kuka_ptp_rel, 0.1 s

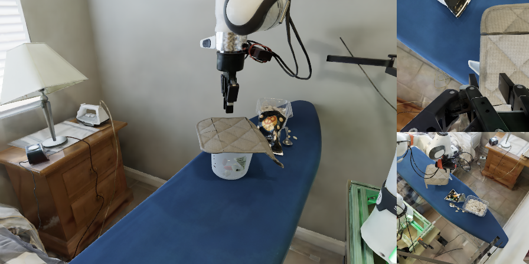R joints 13 -9 -28 -136 -5 128 -42, 464 -121 157, 0 1 -100, -53 85 1, 32. Camera 202 590 432, 41 -80 -43, -89 -45 -1

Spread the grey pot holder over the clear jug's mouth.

PTP_REL {A1 0.03, A2 -1.10, A3 0.21, A4 1.68, A5 -0.35, A6 -2.68, A7 0.27}
GRIP(31.9)
